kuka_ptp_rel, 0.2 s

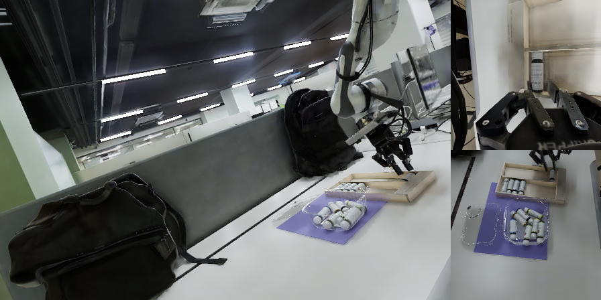R joints -31 45 -2 -100 4 116 61, 443 -281 42, -38 28 -88, 91 -8 -42, 29. Camera 70 572 362, 85 -52 -5, -50 -79 -37

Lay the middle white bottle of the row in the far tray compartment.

PTP_REL {A1 2.59, A2 -4.95, A3 0.22, A4 -4.82, A5 0.83, A6 2.41, A7 2.53}
GRIP(28.6)
